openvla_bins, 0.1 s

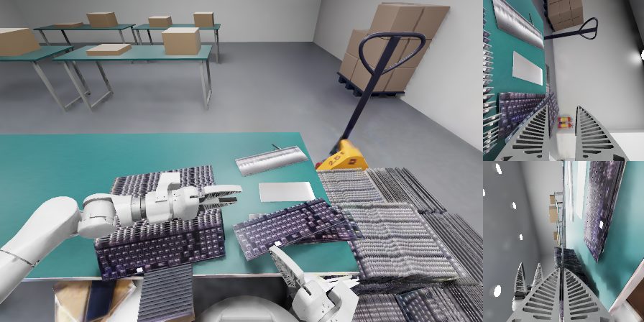R 94 260 558, -51 -51 69, -4 82 57, 3. L -21 102 584, 91 -6 40, 26 -67 -70, 49. Base. Camera 675, 0 -75 -66

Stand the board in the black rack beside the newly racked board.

124 129 120 132 121 126 0 128 128 128 128 128 128 108 128 128 128
